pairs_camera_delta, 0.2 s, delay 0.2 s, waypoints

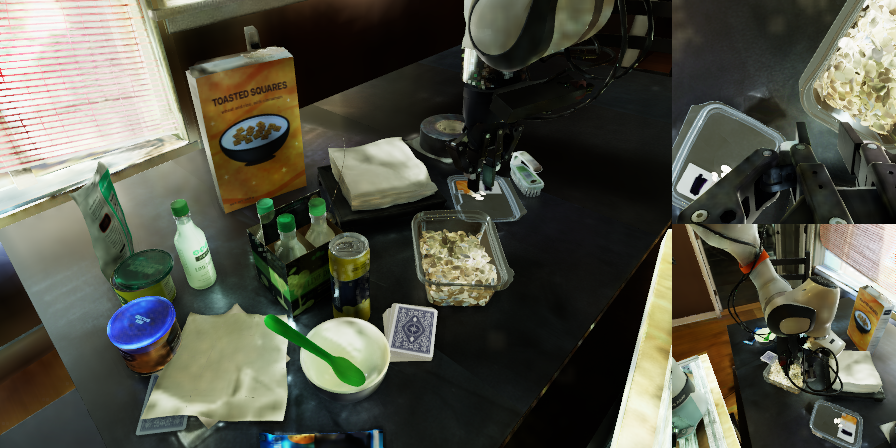R 241 -71 733, 10 83 55, -89 32 -32, 27. Camera 533, -5 -80 -60

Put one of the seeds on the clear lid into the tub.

position x=+49 y=-36 z=+127 rotation rx=+5.5 ry=+21.3 rz=+18.5 grip=+2
